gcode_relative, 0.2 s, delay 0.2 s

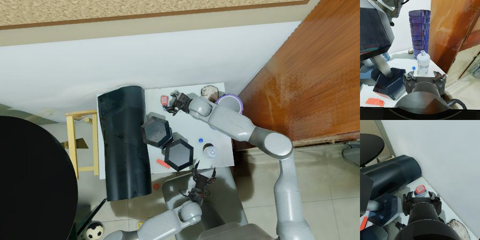R 729 39 149, 43 39 -81, 68 -74 0, 72. L 343 -56 115, 64 -54 -55, -65 -76 0, 89. Camera 404 78 1421, 16 -5 -99, -30 -95 0

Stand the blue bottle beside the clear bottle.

T1 G91 G1 X8.8 Y8.8 Z-17.4 A0.3 B0.0 C-0.1 S71.7
T2 G91 G1 X0.0 Y0.0 Z0.0 A0.0 B0.0 C0.0 S89.3
